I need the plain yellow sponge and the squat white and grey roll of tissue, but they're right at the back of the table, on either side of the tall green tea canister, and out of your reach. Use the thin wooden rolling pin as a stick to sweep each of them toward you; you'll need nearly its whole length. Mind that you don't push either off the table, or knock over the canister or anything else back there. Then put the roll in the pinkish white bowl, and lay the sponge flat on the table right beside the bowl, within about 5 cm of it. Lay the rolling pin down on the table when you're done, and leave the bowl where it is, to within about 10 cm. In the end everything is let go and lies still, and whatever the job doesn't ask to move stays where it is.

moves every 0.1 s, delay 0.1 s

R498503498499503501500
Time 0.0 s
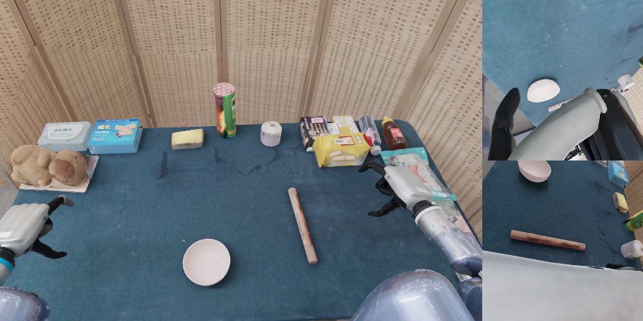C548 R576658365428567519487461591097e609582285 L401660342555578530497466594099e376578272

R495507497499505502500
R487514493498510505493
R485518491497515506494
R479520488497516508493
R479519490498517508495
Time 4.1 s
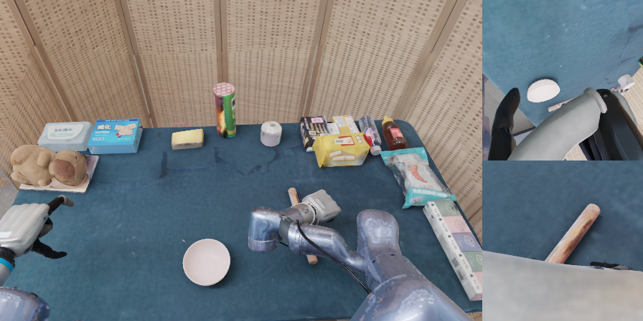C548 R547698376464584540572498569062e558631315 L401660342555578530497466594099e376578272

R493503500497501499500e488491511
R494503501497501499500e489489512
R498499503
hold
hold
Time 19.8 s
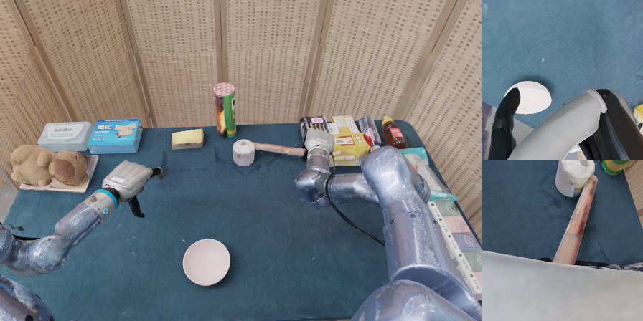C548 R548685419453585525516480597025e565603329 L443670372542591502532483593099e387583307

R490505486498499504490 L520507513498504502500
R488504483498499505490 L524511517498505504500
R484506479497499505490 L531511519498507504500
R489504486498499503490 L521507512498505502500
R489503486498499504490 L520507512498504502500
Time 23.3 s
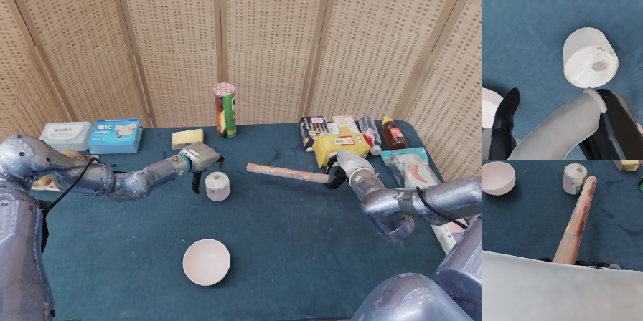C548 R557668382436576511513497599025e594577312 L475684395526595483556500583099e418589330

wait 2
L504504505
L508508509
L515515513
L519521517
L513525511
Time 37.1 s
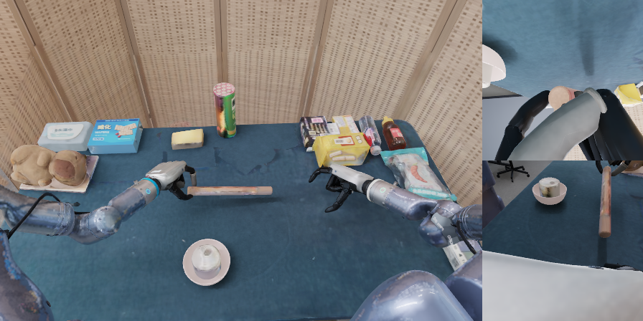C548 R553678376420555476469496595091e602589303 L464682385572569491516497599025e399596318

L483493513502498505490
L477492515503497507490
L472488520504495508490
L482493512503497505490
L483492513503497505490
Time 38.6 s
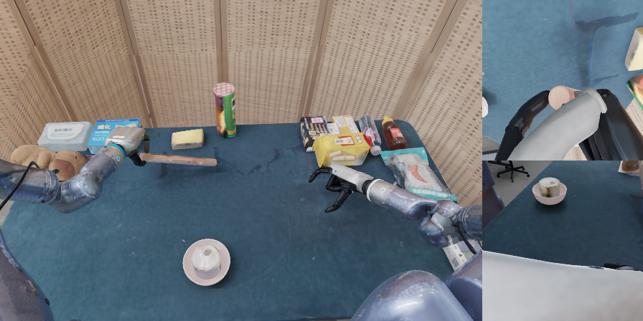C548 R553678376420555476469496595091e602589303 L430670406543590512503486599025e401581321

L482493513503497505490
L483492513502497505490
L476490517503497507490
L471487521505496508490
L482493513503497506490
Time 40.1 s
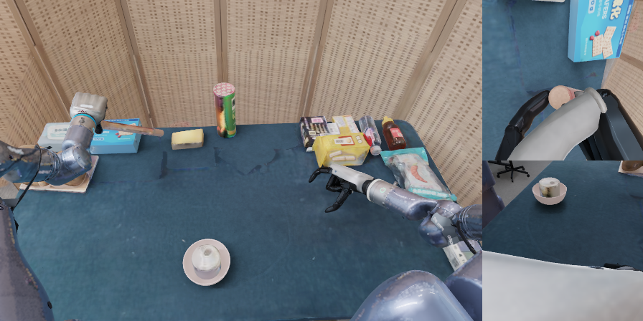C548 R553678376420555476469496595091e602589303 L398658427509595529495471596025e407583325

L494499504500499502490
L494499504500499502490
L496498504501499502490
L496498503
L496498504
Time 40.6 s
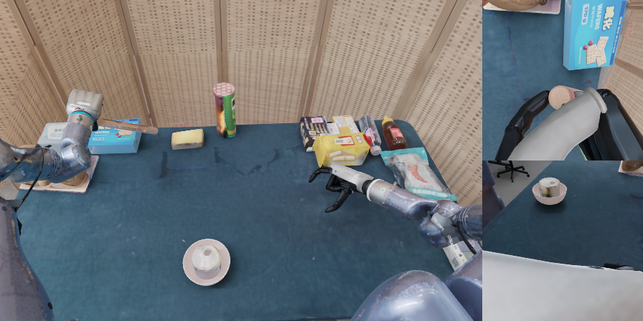C548 R553678376420555476469496595091e602589303 L394657429505595530494470595025e408584325

L495498504501499501490
L497500502
hold
hold
hold
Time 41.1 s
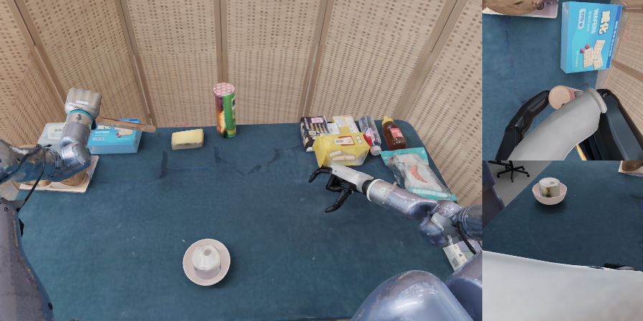C548 R553678376420555476469496595091e602589303 L393656430503595531494469595025e408585326

hold
L503503503
L505506505
L510513508500501501490
L513518512
L517522513
L517522513
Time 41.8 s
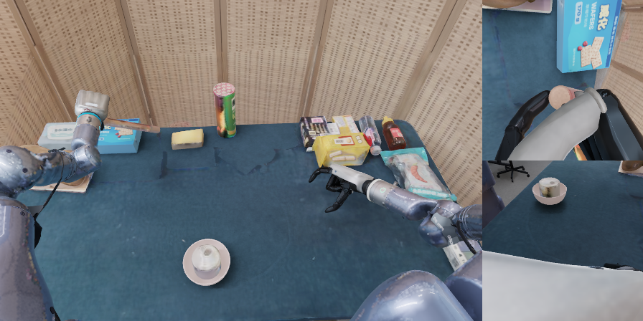C548 R553678376420555476469496595091e602589303 L396662434502595532494468595025e413593328

L519520510500499496490
L522519506500499493490
L524519501499499488490
L525519497498499484490
L522519494498498483490
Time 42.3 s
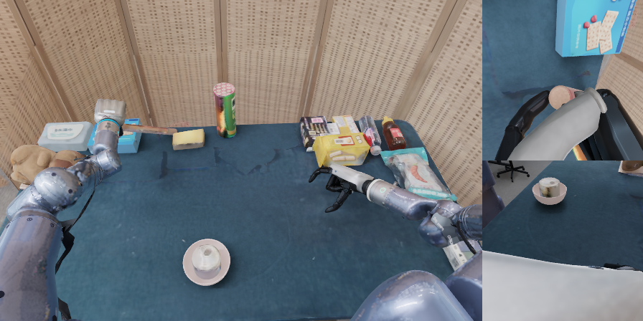C548 R553678376420555476469496595091e602589303 L407672438515594532488470595025e422605328

L520521491498497483490
L518524486497498482490
L518526483496499482490
L515525481495499483490
L515524480496499483490
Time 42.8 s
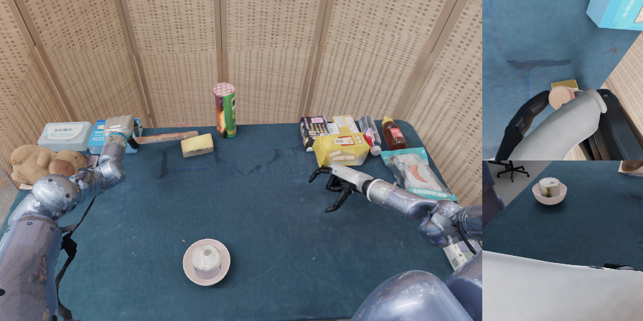C548 R553678376420555476469496595091e602589303 L418683432545584530476479595025e421608326

L509516487497500490490
R495500501500500498500 L509516485497501492490
R490501502500500497500 L514519480497502487490
R488499501 L510517483497502491490
R481501502500501497500 L510513482497503494490
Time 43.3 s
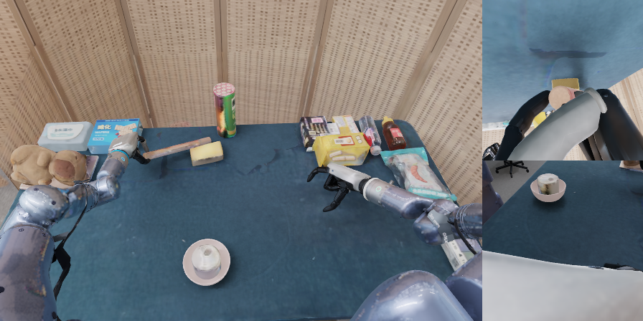C548 R552678377422558476468496595091e602589303 L425692424563573526473489596025e416611323

R473503505501501494500 L517514475497503491490
R470500500 L511511480497502495490
R470500501500500498500 L509507483498502497490
R468504506501502492500 L512505481498502496490
R457503503501499493500 L513507477497503496490
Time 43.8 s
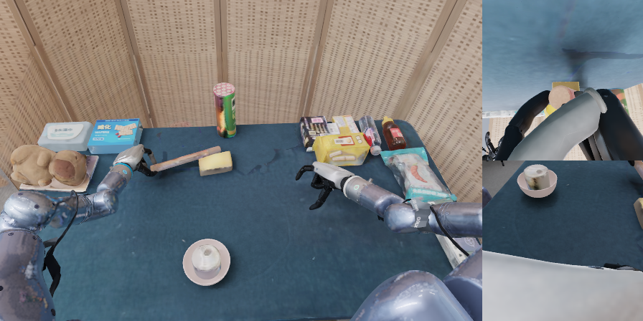C548 R542680380428566481472497596091e599591306 L433697415572566521476496597025e411611321

R459505502502499493500 L511505478497503496490
R463508504501501492500 L510505477497503497490
R461507505501500491500 L511504477498503498490
R473503503502499494500 L507503484
R475505503502500495500 L506502483498502499490
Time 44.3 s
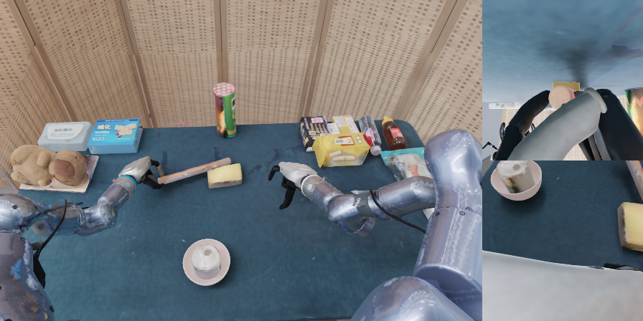C548 R523683382438577483472499596091e581589324 L439699404576563515481500598025e406609318

R473511506501502492500 L507500479497503499490
R462509507502500492500 L509500476497503499490
R477504506502500495500 L505500484
R477505507502500495500 L505498482498502501490
R473510508502502492500 L506494476498504501490
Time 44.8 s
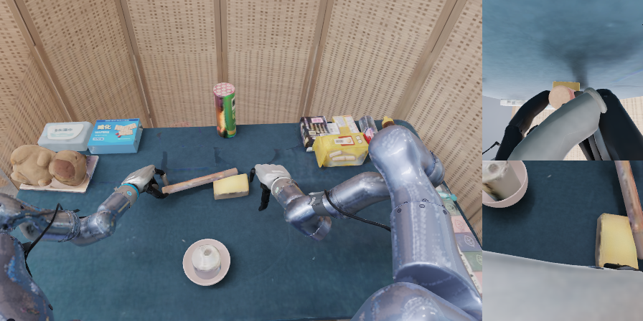C548 R510687384447584486474500597091e563593331 L444698395577563509486504599025e402606317

R471506505502500495500 L505496479498503500490
R479503507502501496500 L494489487498501501490
R481506508502502494500 L487479491498501501490
R483503504501500497500 L479475495
R495499503 L475476495
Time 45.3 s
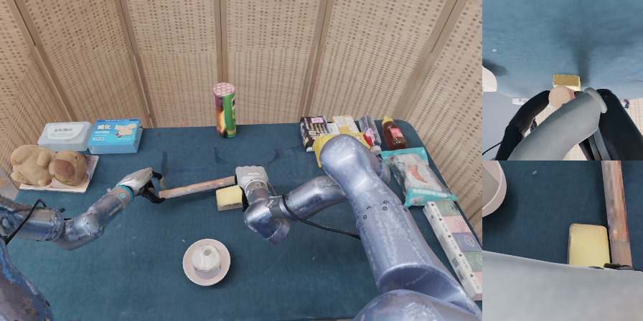C548 R498691386456589489476500597092e547597333 L442692387577564503490507599025e397597316

R501499502 L475477496
R500500500 L477479497
L481482495
L484486495
L488489496
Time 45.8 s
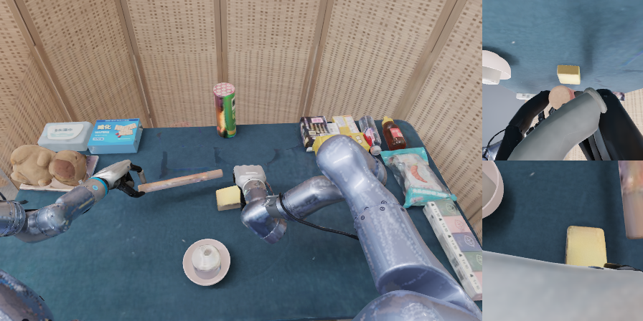C548 R498691386457589489476500597092e546597333 L431681385577564503490507599025e390586310

L490491497
L493494497
L494495498
L495495498
L495495499
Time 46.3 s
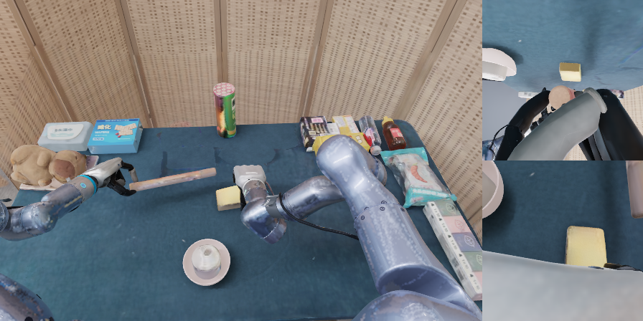C548 R498691386456589489476500597092e546597333 L427677384577564503490507599025e387582307

L496496498
L496496498
L495495498
L497497499
L499499499
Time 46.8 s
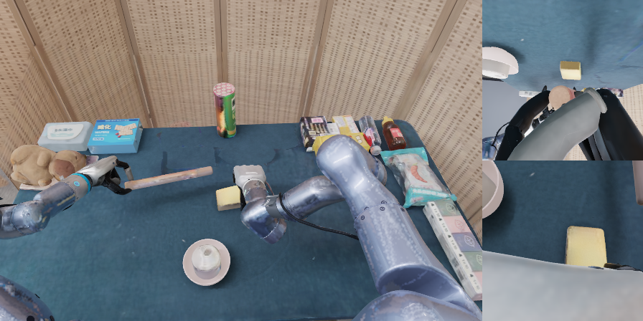C548 R498691386456589489476500597092e546598333 L424675383577564503490507599025e386581305

hold
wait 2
R499503505
R497506510
R496512518501499500500
R495516524
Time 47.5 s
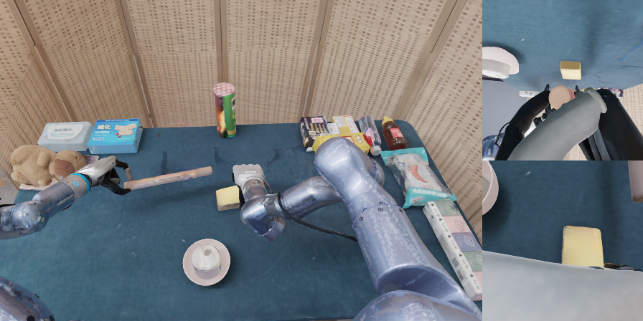C548 R497693389456589489476500597092e545599332 L424675383577564503490507599025e386580305

R499521520500499499500
R501523515
R502523508
R503521504
R503514502
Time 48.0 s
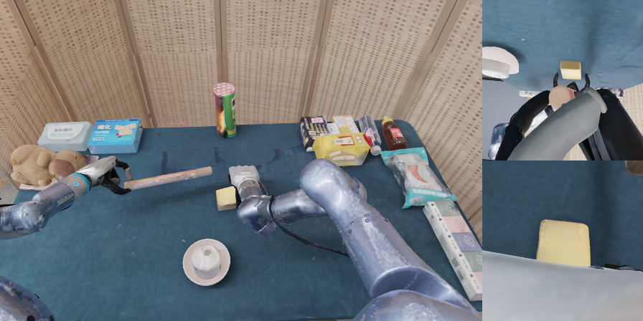C548 R495704395457589488474500597092e541608330 L424675383577564503490507599025e386580305

R503509501
R503504502501500500460
R502502500500500500460
R502501500500500500460
R501501500500500500460
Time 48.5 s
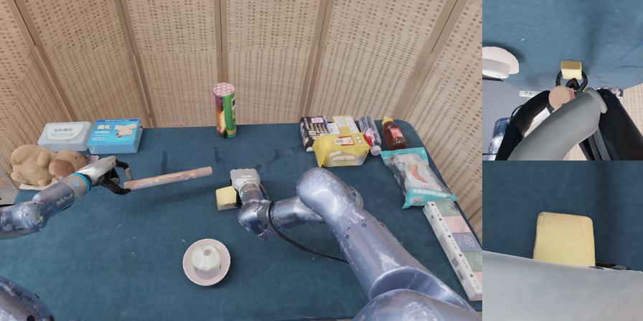C548 R495707396456589488474500597053e540612328 L424675383577564503490507599025e386580305

R501501500500500499460
R501501500500500499460
R500500500500500500460
R500494500
R500488500
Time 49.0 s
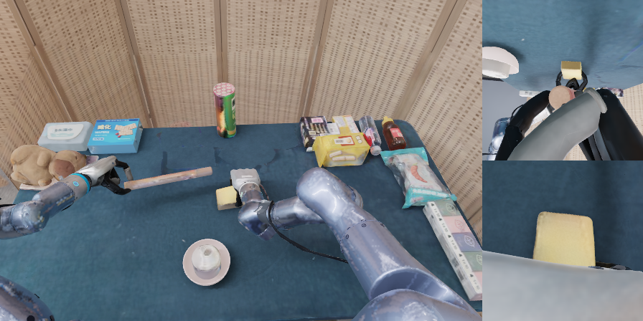C548 R495707396457589488474500597052e540611329 L424675383577564503490507599025e386580305

R499480500
R498476499
R497476499
R497480498
R497489498
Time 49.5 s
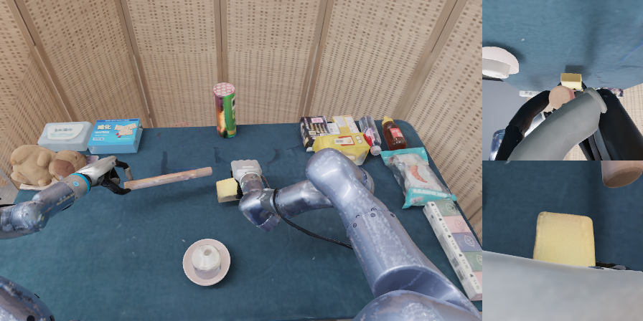C548 R496697396457590489474500597052e543603332 L424675383577564503490507599025e386580305

R498497499
hold
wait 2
R495501492500498500490
R490502485500495500490
R485505476499492500490
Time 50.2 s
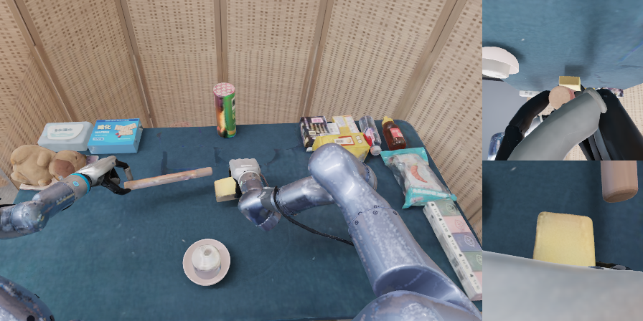C548 R494695394457589488472499596052e543601332 L424675383577564503490507599025e386580305

R484507471499491500490
R484508470500491500490
R484510470499490499490 L499506500501499499490
R484512470499490499490 L498512501502498498490
R485511474500492500490 L497514500501498498490
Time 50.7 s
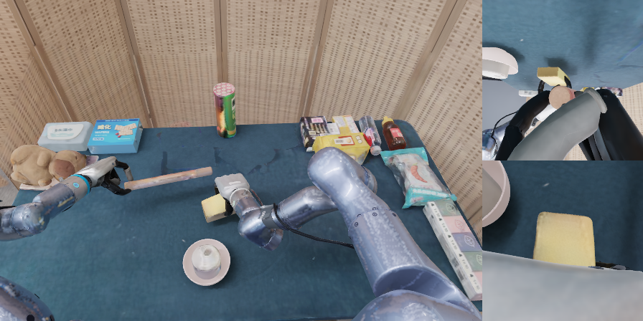C548 R485698380460590481456500590052e543603332 L424676383577563504489506599025e386583304

R492513482499495500490 L496522502502497496490
R496514490500497500490 L495531503504495495490
R498515494500498500490 L494536500503495496490
R500513497 L496534502503495496490
R502510501 L496534502504496496490
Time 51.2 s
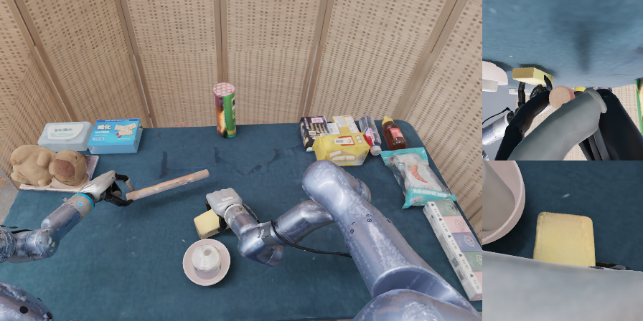C548 R481705372461589477448500586052e542609330 L421690384581556514482503598025e386600301

R502509501 L497532500503497496490
R501505500500500499538 L497530500
R501501501500500499538 L499528500501499500490
R501500501500500500525 L502521500
R501500501500500500506 L503514499
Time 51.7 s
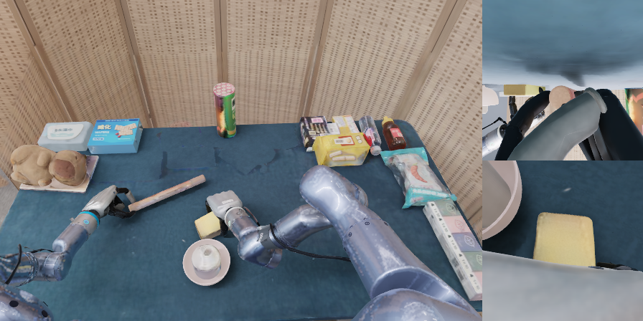C548 R481707372462589476448501586077e542610329 L420705384583552520476501597025e393616300

R501493501 L501505501501501501527
R501485501 L501502500500501501527
R499473500 L502500501500500500516
R498467498 L501500500500500500506
R496476498
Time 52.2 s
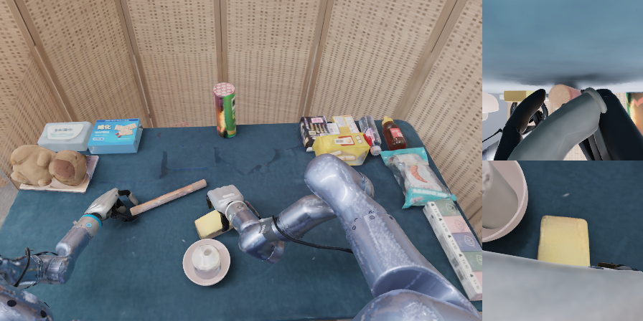C548 R482700373462590477449501586078e543604331 L420708384583552520477500597039e395619300

R499477496 L500495500
R505470497 L499490499
R504466499 L497489499
R513465494500499501509 L490477496500499500517
R524459493500499501509 L484464493500500500517
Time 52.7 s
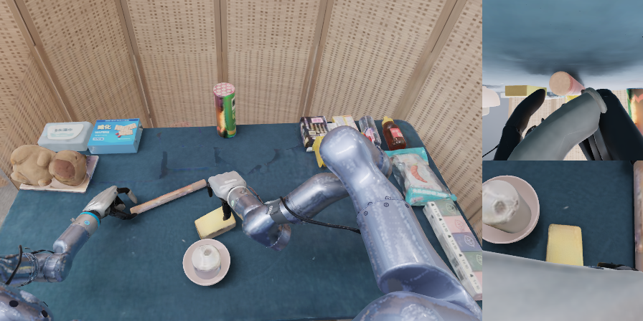C548 R485684373462590477449500586080e548591333 L420703384583552519477500597043e392614299

R531457493500500500510e528454494 L475454491500499499531
R530458490499500500508e527453489 L473452487500499500527
R524469490499499499508 L476458488500499500529
R517479492499499500506 L480464491500500500520
R507490494 L489481494500500501511
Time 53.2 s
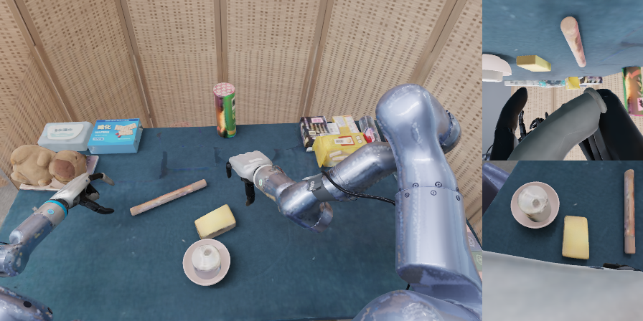C548 R499664372462590478449499586090e561571330 L409681378583551520477500597086e381594293

R501497498 L496495498500500501505
R498500498 L501501498
hold
hold
hold
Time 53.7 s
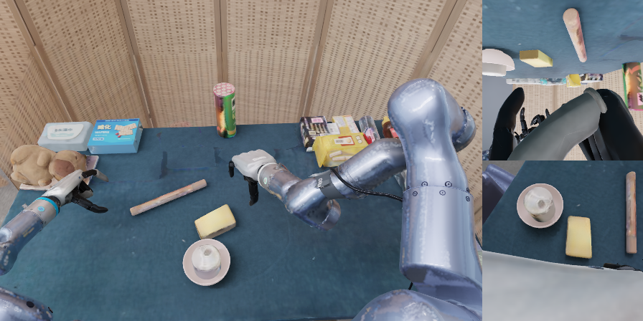C548 R500662371462590477449500586090e563568329 L407678377583552520477500597090e380590292

hold
hold
hold
hold
hold
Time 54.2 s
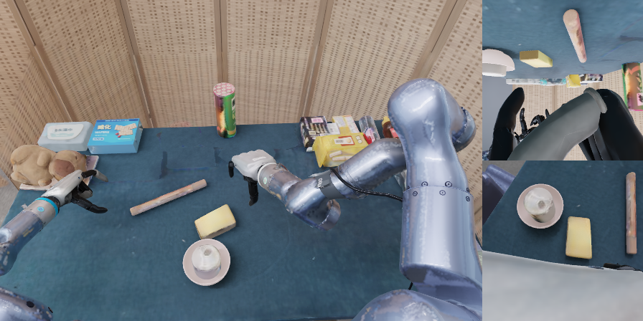C548 R500662371462590477448500586091e563568329 L407678377583552520477500597090e380590292

hold
hold
hold
hold
hold
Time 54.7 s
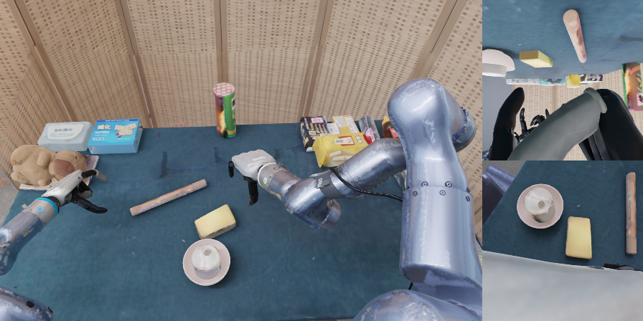C548 R500662371462590477448500586091e563568329 L407678377583552520477500597090e380590292

done
